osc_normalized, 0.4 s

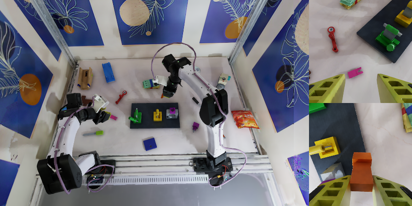R 368 -81 143, 3 24 -97, 96 -28 -4, 24. L 260 249 144, 48 -54 -70, -75 -66 0, 41. Camera -169 -15 949, 51 1 -86, -2 -100 -2

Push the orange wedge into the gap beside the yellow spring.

[-0.297, 0.114, -0.064, -0.278, 0.054, 0.262, 1.00, 0.000, 0.000, 0.000, 0.000, 0.000, 0.000, 0.09]
